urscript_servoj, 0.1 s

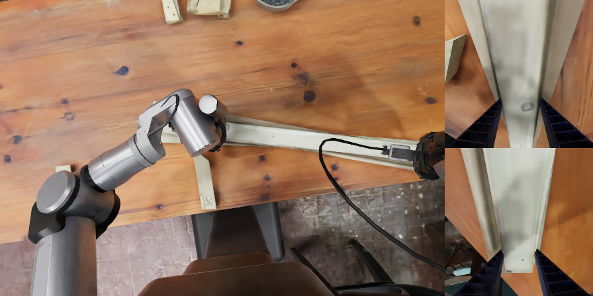R joints -44 -103 90 -102 -72 39 -136, 171 -585 39, -4 -22 -97, 96 -26 2, 46. L joints -59 24 -56 -87 59 84 -52, 329 -29 37, -3 -15 -99, 96 -27 2, 57. Camera 292 -43 791, -2 3 -100, -15 -99 -3
servoj([-0.7691, -1.8017, 1.5709, -1.7836, -1.2515, 0.6807, -2.3762]) # right
rq_move(141) # right
servoj([-1.0237, 0.4120, -0.9801, -1.5244, 1.0305, 1.4641, -0.9010]) # left
rq_move(115) # left

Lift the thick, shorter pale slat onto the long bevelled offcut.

servoj([-0.7689, -1.8020, 1.5710, -1.7861, -1.2467, 0.6817, -2.3702]) # right
rq_move(255) # right
servoj([-1.0237, 0.4120, -0.9797, -1.5238, 1.0306, 1.4638, -0.8992]) # left
rq_move(217) # left
